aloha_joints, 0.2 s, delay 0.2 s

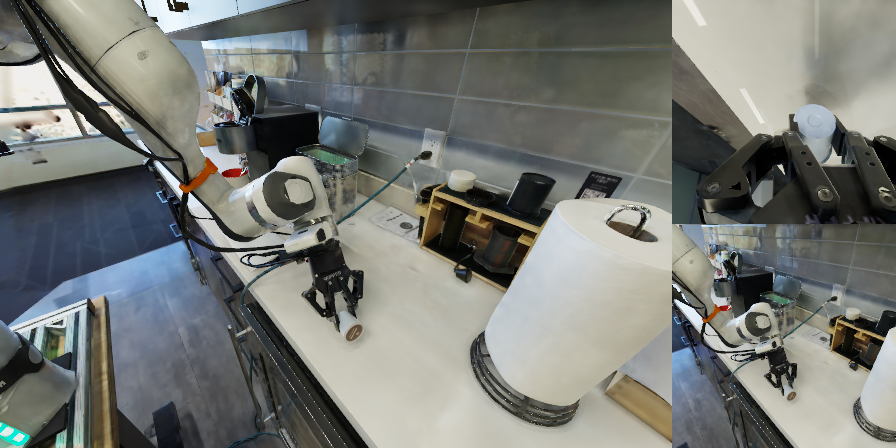R joints 12 24 -29 -123 -45 142 120, 525 -269 40, -8 -61 -79, 99 -15 1, 35. Camera 303 -507 487, 53 65 -54, 78 -62 1
[0.202, 0.410, -0.511, -2.145, -0.792, 2.473, 2.095, 0.39]

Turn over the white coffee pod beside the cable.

[0.229, 0.494, -0.524, -2.105, -0.835, 2.475, 2.148, 0.72]
